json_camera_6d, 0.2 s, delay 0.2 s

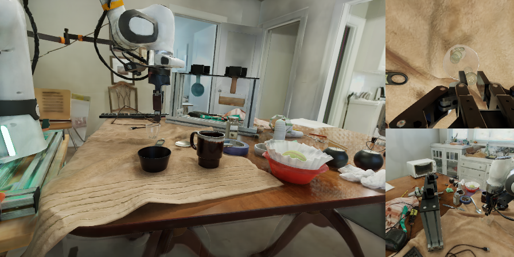R -125 -40 673, -9 97 22, -9 -22 97, 17. Camera 210, 8 -97 -22
{"arm": {"position": [-0.125, -0.040, 0.673], "rotation": [-0.992, -0.064, -0.109, -0.092, -0.223, 0.970], "gripper": 0.017}}

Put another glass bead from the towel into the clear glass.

{"arm": {"position": [-0.139, -0.033, 0.663], "rotation": [-0.990, -0.049, -0.131, -0.117, -0.229, 0.966], "gripper": 0.000}}
